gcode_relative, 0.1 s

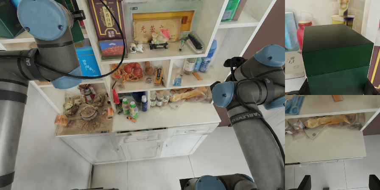R 392 -448 423, 36 -3 -93, -8 -100 1, 88. L 531 225 766, 92 24 -31, 25 -97 0, 79. Camera -44 -18 972, 64 -4 -77, -8 -100 -2

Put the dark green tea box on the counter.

T1 G91 G1 X0.9 Y-4.0 Z0.7 A0.0 B0.3 C-0.1 S87.6
T2 G91 G1 X-4.1 Y-2.5 Z1.0 A0.0 B0.0 C0.0 S53.6
